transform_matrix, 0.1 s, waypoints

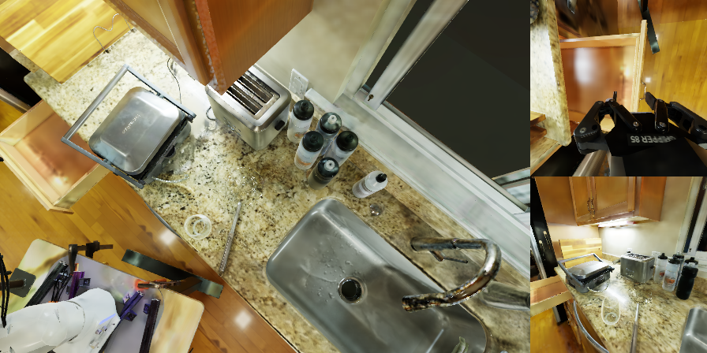R 316 547 48, 19 -24 -95, -90 34 -27, 63. Camera 388 -459 1001, 23 8 -97, 34 -94 0
matrix: -0.389 -0.901 0.192 0.316 -0.909 0.343 -0.236 0.547 0.147 -0.266 -0.953 0.048; gripper: 0.063

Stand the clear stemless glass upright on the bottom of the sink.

matrix: -0.377 -0.910 0.171 0.326 -0.914 0.336 -0.227 0.472 0.149 -0.242 -0.959 0.121; gripper: 0.084
